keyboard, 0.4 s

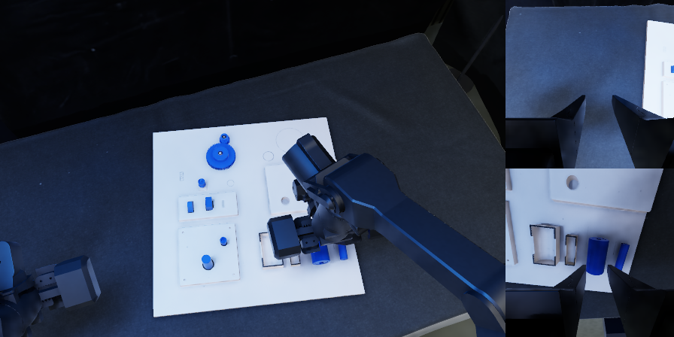R 118 694 208, -2 100 3, 98 1 22, 25. L -308 614 125, -17 83 54, 95 0 30, 32. Camera 771, 0 90 44, 100 0 0

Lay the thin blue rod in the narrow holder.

R> d39 f29 w3 k2 e8 l1 L> x1
